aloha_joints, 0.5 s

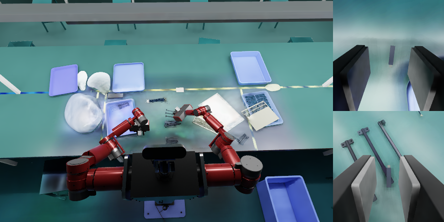R joints 151 -94 28 30 -113 42 -27, 571 -112 47, 43 47 -77, 75 -66 1, 20. L joints -124 -103 144 -68 -29 104 122, 398 175 43, -17 0 -99, -1 100 0, 35. Camera -139 6 1376, 48 -3 -88, -4 -100 1
[-2.164, -1.805, 2.518, -1.192, -0.499, 1.811, 2.130, 0.45, 2.636, -1.639, 0.495, 0.524, -1.974, 0.727, -0.463, 0.26]

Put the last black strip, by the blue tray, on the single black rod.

[-2.146, -1.799, 2.541, -1.169, -0.495, 1.783, 2.181, 0.11, 2.636, -1.639, 0.495, 0.524, -1.974, 0.727, -0.463, 0.26]
